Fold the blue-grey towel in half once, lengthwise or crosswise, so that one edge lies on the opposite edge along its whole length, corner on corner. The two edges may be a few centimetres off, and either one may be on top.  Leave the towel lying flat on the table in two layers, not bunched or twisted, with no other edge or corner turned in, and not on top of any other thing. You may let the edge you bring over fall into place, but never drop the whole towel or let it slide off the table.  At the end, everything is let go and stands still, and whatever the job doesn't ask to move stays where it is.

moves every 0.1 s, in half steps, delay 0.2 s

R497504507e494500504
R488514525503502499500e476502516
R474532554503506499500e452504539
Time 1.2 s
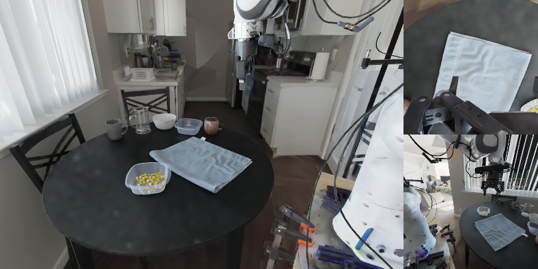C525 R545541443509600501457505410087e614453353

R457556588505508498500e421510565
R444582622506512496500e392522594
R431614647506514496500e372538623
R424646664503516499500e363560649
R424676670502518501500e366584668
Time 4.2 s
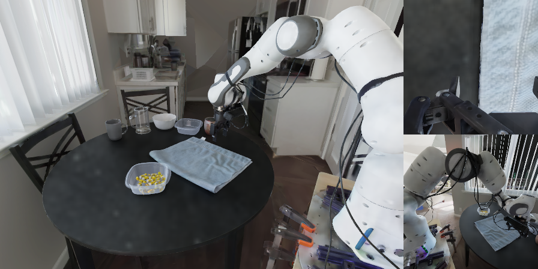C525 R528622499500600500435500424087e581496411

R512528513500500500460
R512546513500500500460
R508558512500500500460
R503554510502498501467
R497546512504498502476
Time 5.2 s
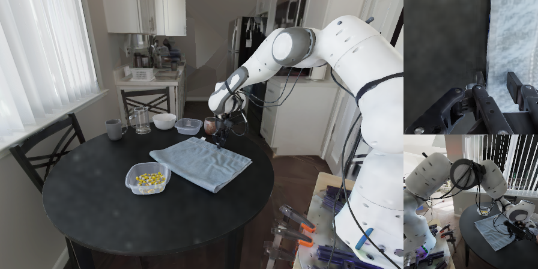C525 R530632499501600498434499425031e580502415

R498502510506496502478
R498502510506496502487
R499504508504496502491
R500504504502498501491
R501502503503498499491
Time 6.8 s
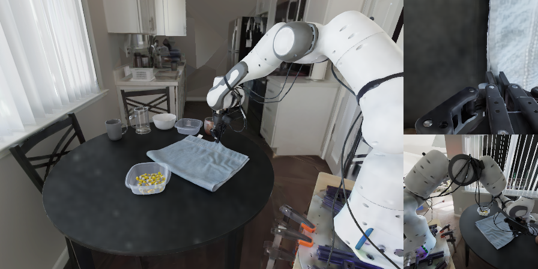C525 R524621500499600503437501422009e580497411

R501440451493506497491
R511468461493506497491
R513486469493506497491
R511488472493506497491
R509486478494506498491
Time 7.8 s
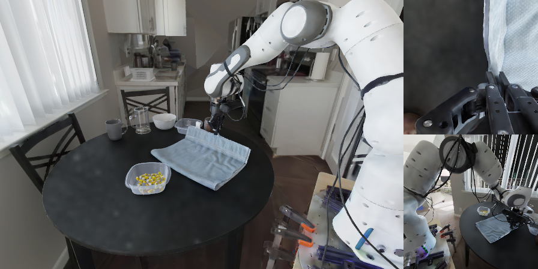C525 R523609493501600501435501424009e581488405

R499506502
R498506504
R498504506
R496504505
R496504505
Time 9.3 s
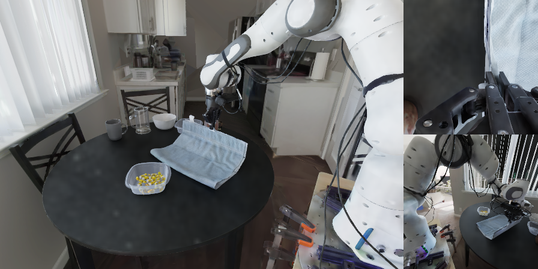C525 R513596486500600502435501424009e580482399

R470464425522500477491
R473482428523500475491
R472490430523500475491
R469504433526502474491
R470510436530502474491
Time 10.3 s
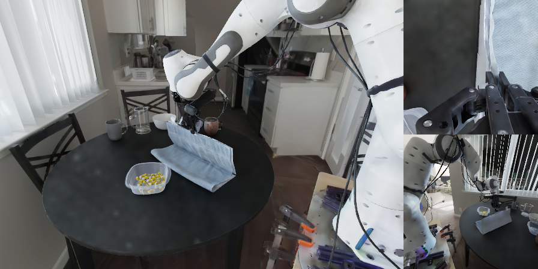C525 R493594457524593527440536428009e567478382

R465552481536500471491
R467546491534500475491
R463554489535500473491
R461560490537500472491
R463554496537498474491
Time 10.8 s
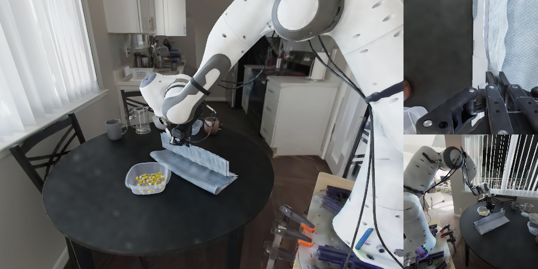C525 R488606447537584540446554436009e556486377

R470536505529498482519
R476514516522498489519
R485494526516498493518
R492484529512498496510
R494482526510498496500
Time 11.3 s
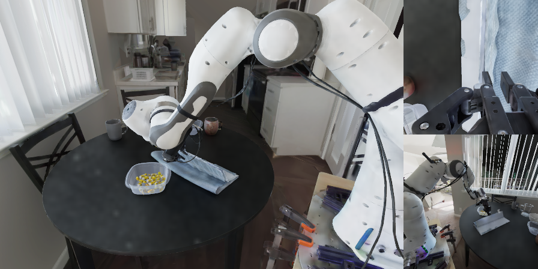C525 R484615444544575549452566442026e547496373

R494484519510498496500
R495490513508498497500
R495496507505498498500
hold
hold
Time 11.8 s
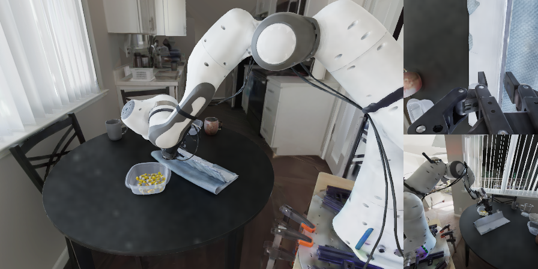C525 R484612447545572552453569445028e546498373

hold
hold
R493470491497500503505
R486444481493500506505
R484402476484500513511
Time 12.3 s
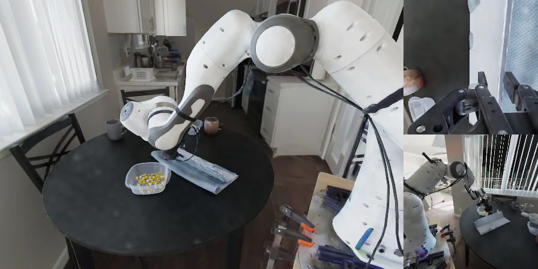C525 R483612447545572553454570445030e546497372

R488368471475500520507
R499348471465500522512
R511342474460500525507
R523388475466498519506
R526438474476498512500
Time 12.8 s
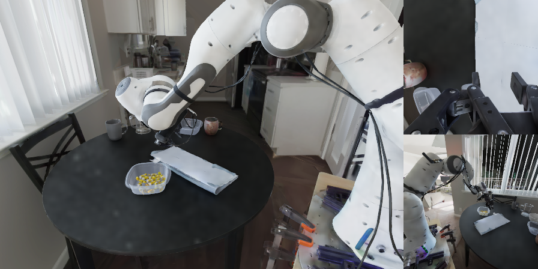C525 R477592447538580547446560441048e551489372

R526484469482496506500
R518510466486496503500
R512516470487496501500
R510510476488498504500
R506502485491498505500
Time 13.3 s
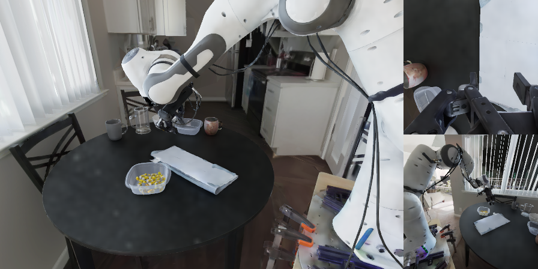C525 R480584445535584542445554437048e558481373

R505496493494498504500
R503492497
R501494498
hold
R498504499
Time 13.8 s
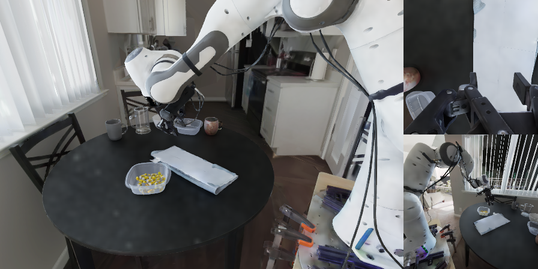C525 R481584444533586538444551434048e560479373

R497506501
R497504501
R497502503
R497502503
R497502503
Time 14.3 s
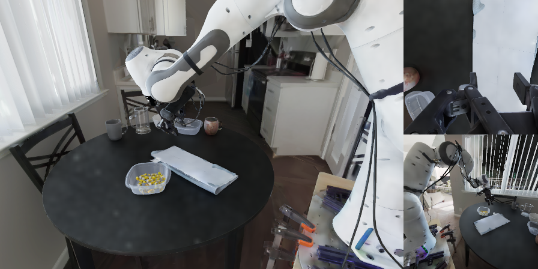C525 R481584443533586538444550434048e560479373

R497502503
R497502503
R497502503
R497502503
R497502503
R497502503
R497500503
R497500503
R497498503
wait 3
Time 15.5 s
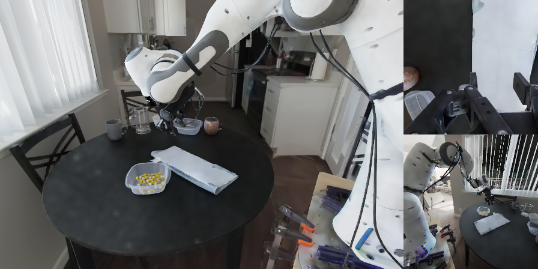C525 R480584443533586538444550434048e560479373

done
